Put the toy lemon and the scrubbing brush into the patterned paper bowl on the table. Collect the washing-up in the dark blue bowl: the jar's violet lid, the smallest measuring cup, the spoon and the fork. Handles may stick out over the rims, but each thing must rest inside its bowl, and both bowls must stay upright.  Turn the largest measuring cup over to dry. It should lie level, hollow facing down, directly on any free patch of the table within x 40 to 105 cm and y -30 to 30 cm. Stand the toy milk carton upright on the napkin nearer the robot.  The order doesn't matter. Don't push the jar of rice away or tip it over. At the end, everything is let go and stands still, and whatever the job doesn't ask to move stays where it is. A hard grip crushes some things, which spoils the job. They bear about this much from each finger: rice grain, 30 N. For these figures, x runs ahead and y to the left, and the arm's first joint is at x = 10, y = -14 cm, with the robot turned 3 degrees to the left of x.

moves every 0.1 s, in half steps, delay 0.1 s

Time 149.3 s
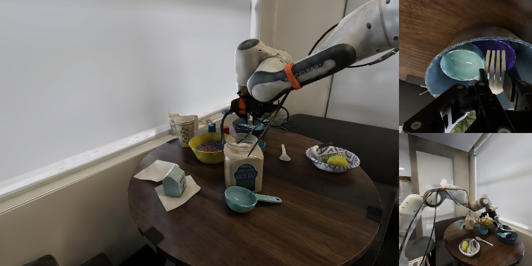C524 R549579452514590542404502528024e623502340

R503516520508504499490
R503514520508504499490
R503514518508504501490
R503514520508502501490
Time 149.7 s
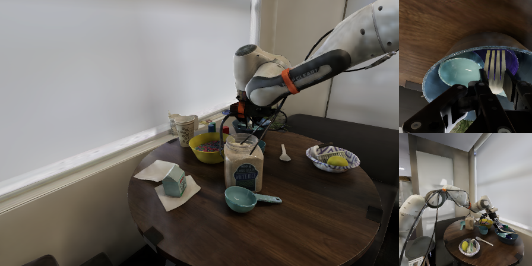C524 R549583452515590541405503530024e622504341

R503512520508502501490
R505512517508502501490
R505514517508502501490
R505512515508502501490
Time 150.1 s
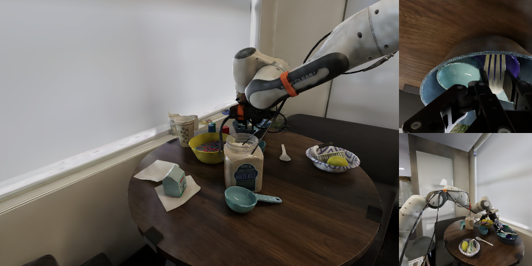C524 R548585453516590541405503530024e621505341

R505508515508502501490
R507504515508502501490
R507504515508502501490
R507504515508502501490
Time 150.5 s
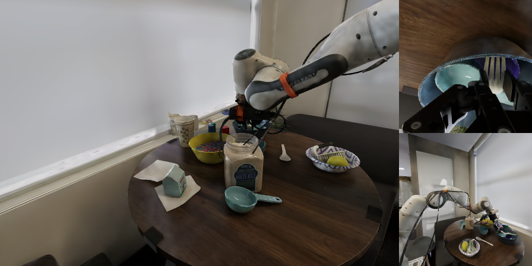C524 R548586453516590541405503530024e621505342

R507504515508502501515
R506504511508500501515
R505504505504500499515
R506504499502500500508
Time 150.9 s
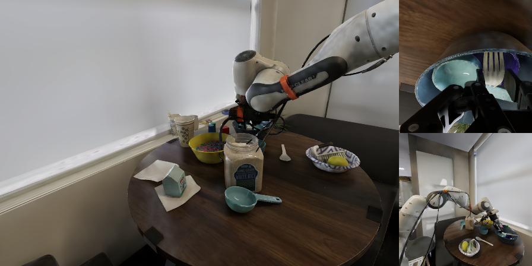C524 R548586455515588544405501531034e621505342

R504500497
R501496496
R499494496
R501494496
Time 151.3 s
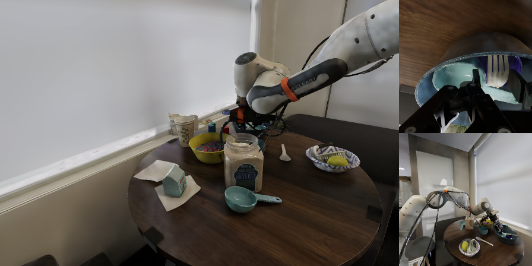C524 R549587455516588545405501531039e621505342

R501494496
R501494496
R501494496
R501496496
R501500496
R501500496
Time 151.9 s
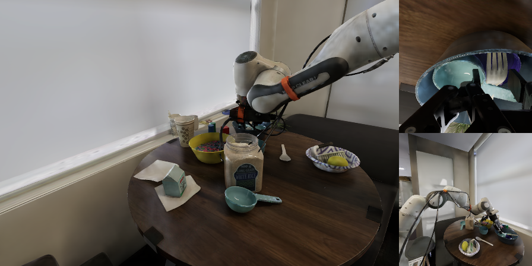C524 R549586455515588545405501531039e621505341

hold
hold
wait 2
R509470492496500501500
R514440484492500501500
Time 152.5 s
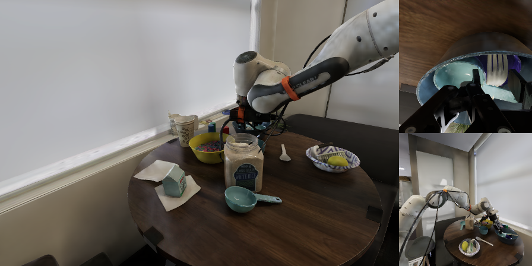C524 R549586455515588545405501531039e622504341

R530430461485500505500
R541432441475498508500
R538452437473498508500
R547472427469496509495
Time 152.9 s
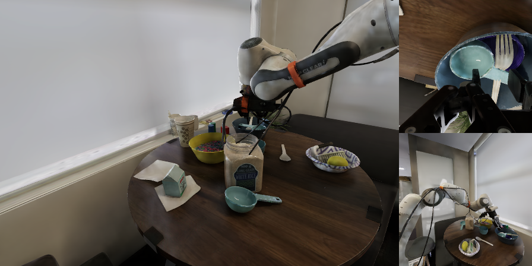C524 R554575450514591539405501532039e627499338

R550488419465494512495
R549498417465494512500
R552502412463494512500
R552504410463494512500
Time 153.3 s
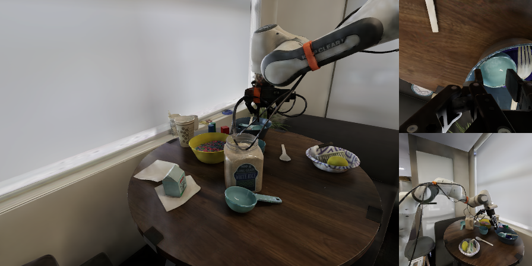C524 R562573440510596526405501532033e634494333

R549506413466494514500
R534504434475496510500
R527506443479496509500
R518508448479496509500
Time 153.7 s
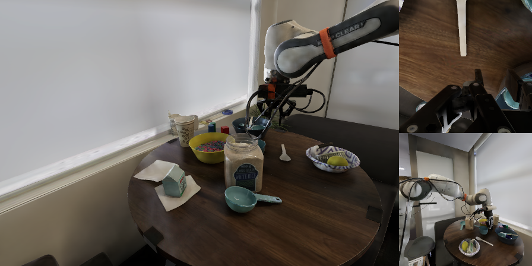C524 R568574431506599515405501531033e640490330

R515508453481494509500
R514506461483494509500
R511502468485496509500
R507500470485496509500
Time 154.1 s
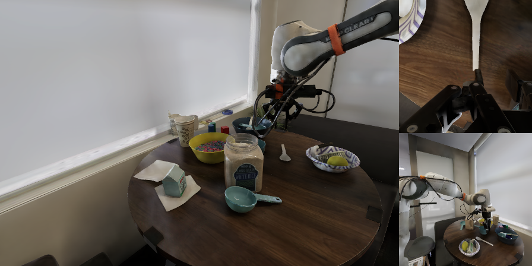C524 R572576425504600508405502531033e643489327

R504500475487496508500
R504498477487496508500
R502498477489496508500
R501498480489496508500
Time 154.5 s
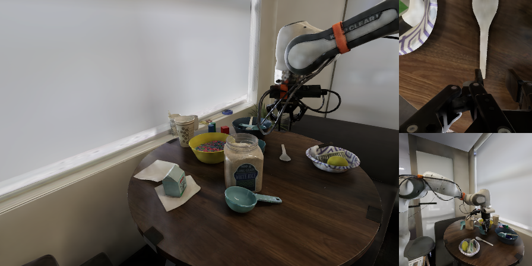C524 R574577422502600503405501531033e645488326

R498496486491496508500
R496494490493496505500
R493492493495496505500
R491492495495496505500
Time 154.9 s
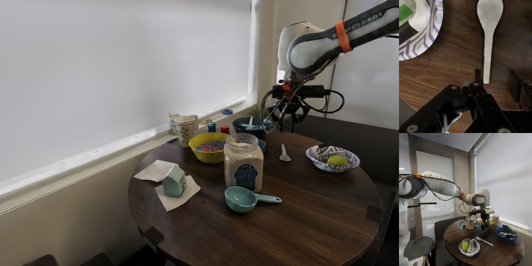C524 R575577421502600502405501530033e646488326

R491492495495496505500
R491494495495496505500
R491494497495498505500
R494494501
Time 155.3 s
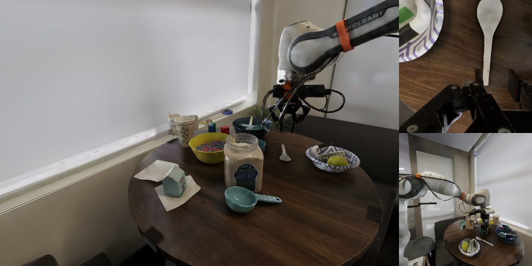C524 R575577420500600500404500529033e646488325

R494494503
R495496505
R495498505
R497500505
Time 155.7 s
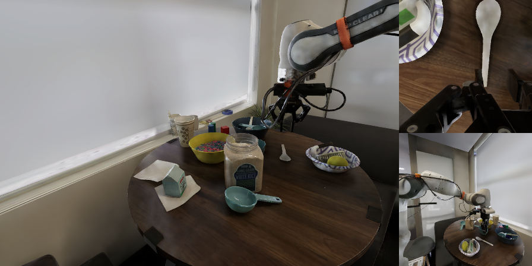C524 R574576420499600499404499529033e646488325

R497502505
R499504504
R499504504
R499504504
R499504504
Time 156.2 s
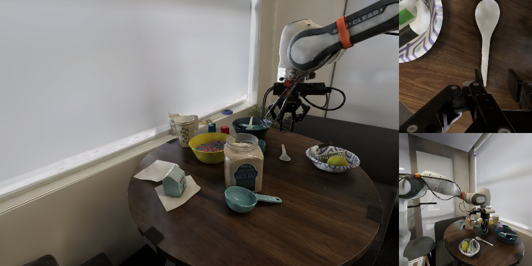C524 R574576420499600499404499529033e646488326

hold
hold
hold
hold
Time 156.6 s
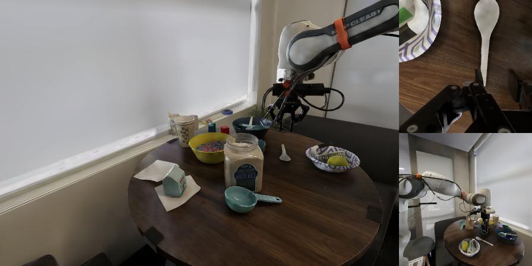C524 R574577420499600499404500529033e645488326

hold
R502524498
R502550498
R502574498
R500588500
R500588500
R500580500
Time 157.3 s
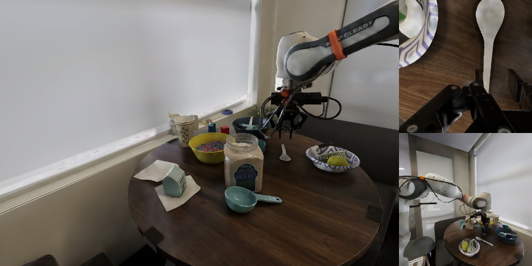C524 R574587420501600498404502529033e643489329

R502564500
R502552498
R502538498505500503500
R502528498505500503500
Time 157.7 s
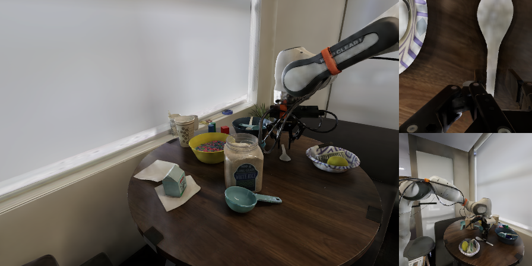C524 R574595420501600497404502529033e641490331

R502518498505500503500
R502512498505500503500
R502508498505500503500
R500506498505500503500
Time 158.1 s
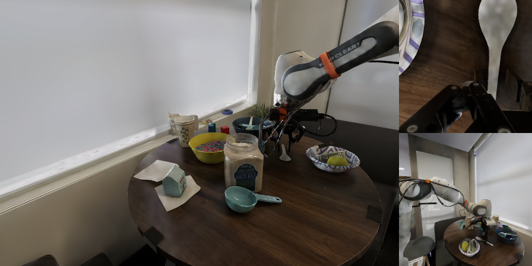C524 R574598420501600498404501529033e641491331

R502504498505500503466
R503500495502500502466
R505500493502500502469
R507502491500500500479
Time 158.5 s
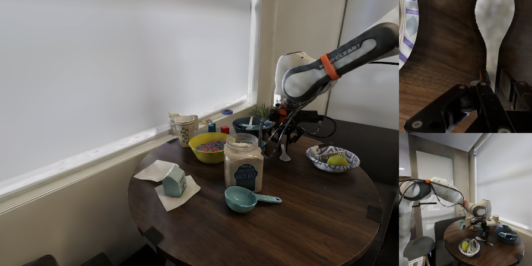C524 R573598421500600499404500530016e641491331

R507502493500500500488
R505502493500500500489
R501502496500500500490
R500502498500498500490
